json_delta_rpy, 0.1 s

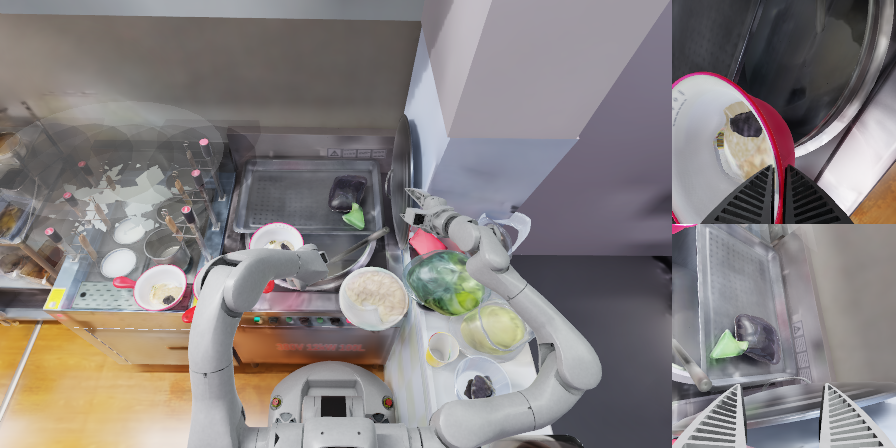R 685 -220 432, 76 33 -57, 63 -14 76, 70. L 581 163 207, 50 27 -82, -72 -39 -57, 9. Camera -94 25 1429, 57 -2 -82, -1 -100 2

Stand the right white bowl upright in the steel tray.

{"right": {"grip": 0.59}, "left": {"position": {"x": 14.2, "y": 2.9, "z": -0.5}, "rotation": {"roll": 0.2, "pitch": 0.2, "yaw": -2.1}, "grip": 0.00}}
